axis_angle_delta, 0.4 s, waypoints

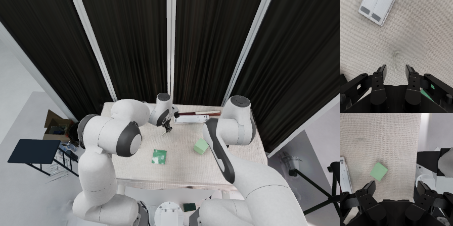R 328 -242 310, -2 -1 -100, -100 -2 2, 85. L 526 49 82, -1 -1 -100, -83 -56 1, 40. Camera -83 -2 1145, 57 2 -82, 5 -100 1

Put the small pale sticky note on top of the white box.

left position: 0.7 -0.2 -2.2; rotation: 0.70 -0.10 0.71 1.1; gripper: 4.0
